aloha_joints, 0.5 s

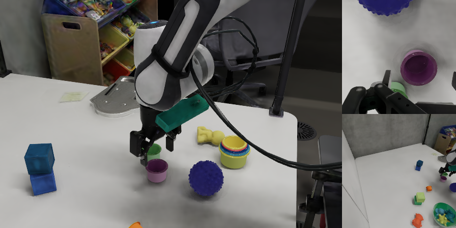R joints -8 48 -6 -108 10 154 9, 587 -158 67, -1 0 -100, 50 87 0, 85. Camera 355 543 646, 23 -82 -52, -96 -27 0
[-0.144, 0.835, -0.111, -1.881, 0.180, 2.689, 0.152, 0.97]

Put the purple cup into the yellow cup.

[-0.137, 0.847, -0.117, -1.872, 0.189, 2.697, 0.149, 0.98]
